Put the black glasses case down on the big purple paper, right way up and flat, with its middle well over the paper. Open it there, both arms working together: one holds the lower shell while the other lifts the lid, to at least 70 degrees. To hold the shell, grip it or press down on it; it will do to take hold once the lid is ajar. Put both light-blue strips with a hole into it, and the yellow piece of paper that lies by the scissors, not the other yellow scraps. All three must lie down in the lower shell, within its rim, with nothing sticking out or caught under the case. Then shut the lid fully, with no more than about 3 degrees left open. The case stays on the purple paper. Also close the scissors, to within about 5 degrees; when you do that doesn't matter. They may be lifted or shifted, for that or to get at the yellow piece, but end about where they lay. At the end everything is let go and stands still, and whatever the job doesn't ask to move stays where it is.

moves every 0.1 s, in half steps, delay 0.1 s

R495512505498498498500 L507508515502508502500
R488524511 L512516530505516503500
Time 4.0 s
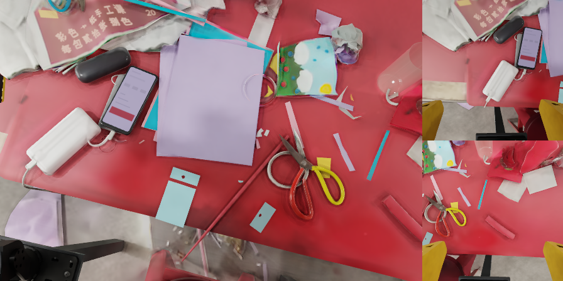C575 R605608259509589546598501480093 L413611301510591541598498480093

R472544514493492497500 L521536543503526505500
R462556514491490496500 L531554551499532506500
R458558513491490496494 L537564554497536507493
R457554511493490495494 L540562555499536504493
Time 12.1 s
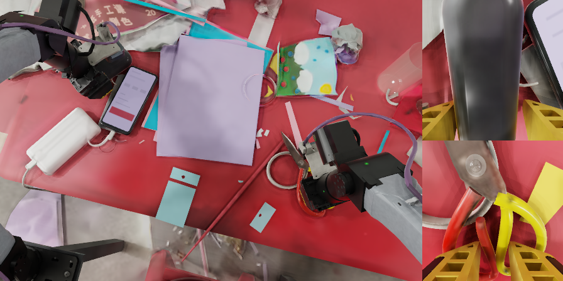C575 R560682267500600501595500531024 L436682334516598513562500422059

L499498504
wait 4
R495498495500514500500 L498500502500500500495
R490496490500526500500 L500500502500500500495
R482494483500536502500 L498500502500500500492
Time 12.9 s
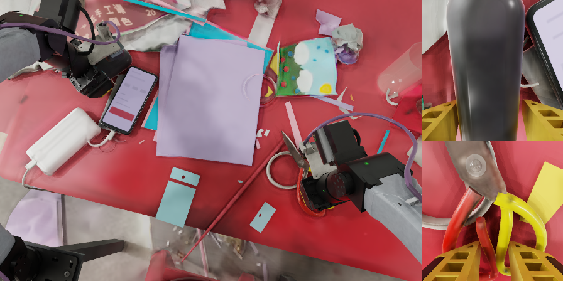C575 R560682267500600501596500529024 L436681334516598513562500422056

R473492477500540502500 L500500502500500500492
R468494472502538502500 L499500494496500501492
R465496468502534502500 L497502484492500502492
R472498471500526502500 L496482482490498502495
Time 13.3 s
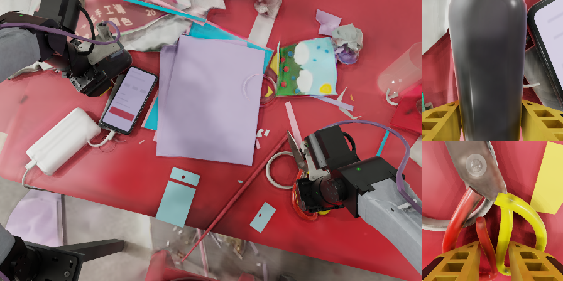C575 R557682264501600501599499513024 L436681334516598514562501422050

R476500474500522502500 L494462481490496502495
R484500483500514502514 L504434487494494501506
R489500486500508502513 L514410499502490498500
R492498489501504504508 L517412505505490497500
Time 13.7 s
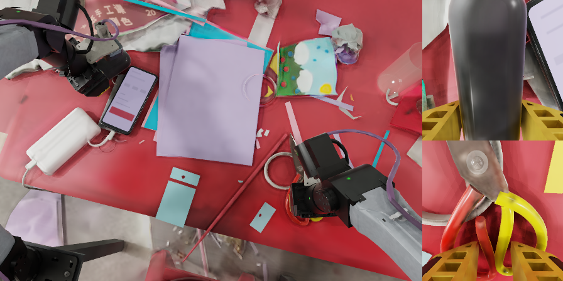C575 R554682262502600501600498503031 L435678334515598512563500423050

R493496493 L538432488504490497500
R493496493 L557456468500490498500
R497496484496502501500 L572478451494490499500
R503496473492500500500 L577490446494488499500
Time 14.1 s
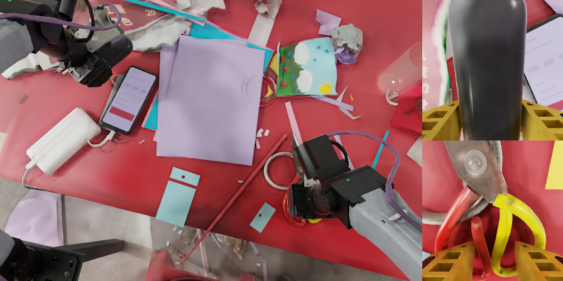C575 R554683261501600501600498502035 L441668334516597518566503425050

R499472484496500501500 L572498441492484500500
R496448493498498502500 L565502440492482502500
R482428514511494506500 L559502447492482502500
R469414537525490511500 L554500452494484501500
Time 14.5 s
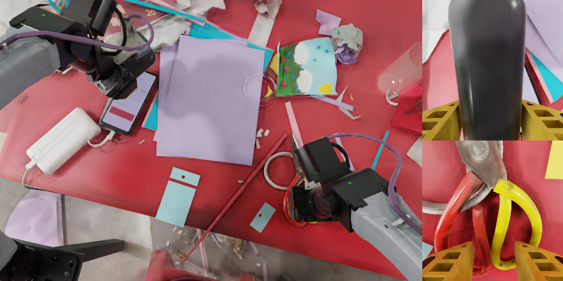C575 R554680260501600500600499502035 L455667326516597516568501427050

R466420544529488513500 L542498463496484501500
R458436543533484514495 L545498460496484501500
R450452545540478516495 L553498457498484500500
R439462551547472519492 L564500452498486500500
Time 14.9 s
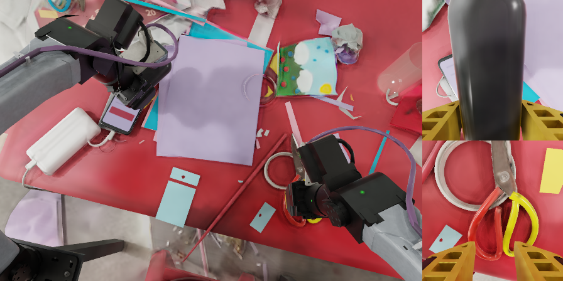C575 R549671264495599513600504507033 L463667321515598515572500430050

R435468554553470520494 L567500450498486500500
R434472556555470522493 L568502454498484500500
R431470561557470521495 L565502458500482500500
R428464566560470523493 L568504462500482500500
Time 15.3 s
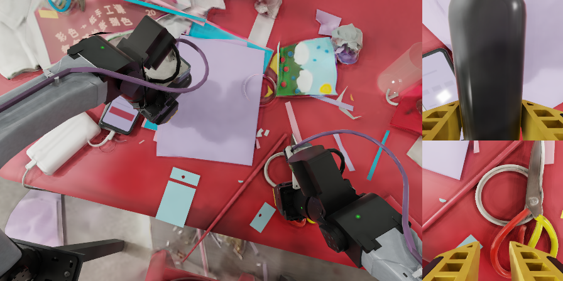C575 R541670267485594530597509521024 L475667313515598515574499432050

R426458568564470524500 L571506465500482500500
R424452566564468526494 L573510469500482500500
R424446566567468527500 L574518471498482502500
R422440567567468527494 L576530472498486502500
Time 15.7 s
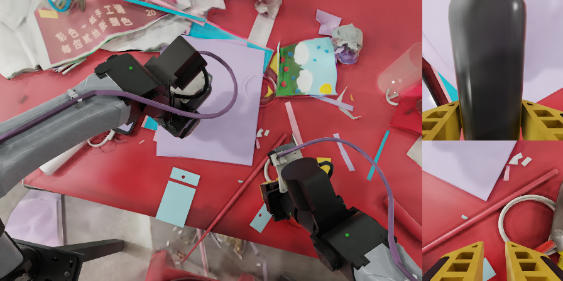C575 R533670272472584546593511536016 L487665306517597517577498436050

R421438565569468527495 L578536472498488502500
R435442554555476522500 L554532483501490504500
R437448551555476522500 L541546490501492504500
R436454548555474522500 L530560496501492504500
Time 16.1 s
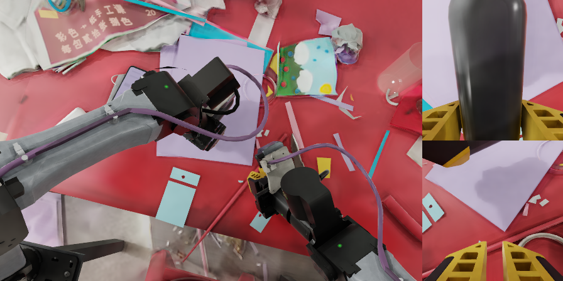C575 R525666277458568560587510549011 L497667300518597517578497438050

R429470545559470521495 L520572500499494506500
R425476544562466522495 L514578499499496506500
R435482540553470520495 L504570499499496506500
R446482533544476516500 L498562498498498509500
